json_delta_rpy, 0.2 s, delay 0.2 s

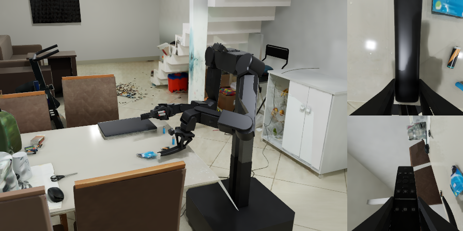R 483 -29 170, 84 53 9, -4 22 -97, 35. L 412 216 65, 23 -11 -97, 22 -96 16, 34. Camera 994 1682 813, -33 -88 -34, -94 35 0

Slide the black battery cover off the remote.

{"right": {"grip": 0.00}, "left": {"position": {"x": 1.9, "y": 4.8, "z": -11.9}, "rotation": {"roll": 0.8, "pitch": -0.1, "yaw": 0.3}, "grip": 0.00}}
